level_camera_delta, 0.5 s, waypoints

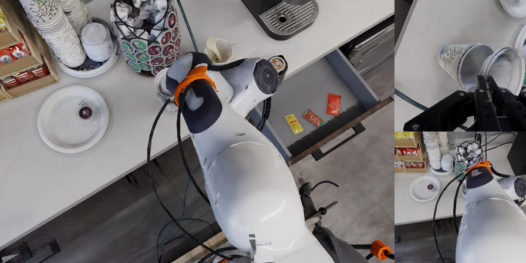R -36 896 360, -49 83 25, -70 -55 45, 8. Camera 1086, 0 96 26, 100 0 0

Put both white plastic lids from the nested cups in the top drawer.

R538492443500500500499
